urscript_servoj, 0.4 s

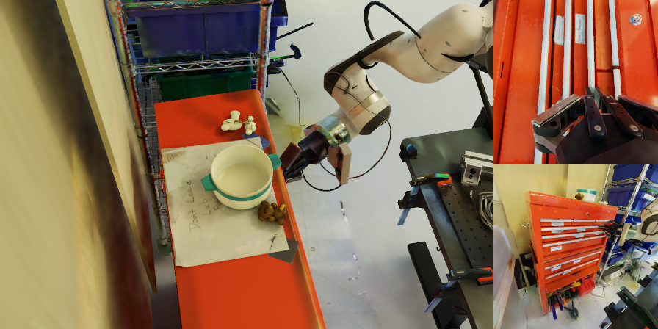R joints -20 56 -7 -100 121 103 -65, 731 -118 177, 84 54 -8, 8 2 100, 12. Camera 877 632 1296, -7 -58 -81, -99 11 0
servoj([-0.3423, 0.9696, -0.1143, -1.7402, 2.1147, 1.8014, -1.1286])
rq_move(220)

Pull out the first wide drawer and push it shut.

servoj([-0.3375, 0.9749, -0.1001, -1.7312, 2.1502, 1.8180, -1.1326])
rq_move(255)
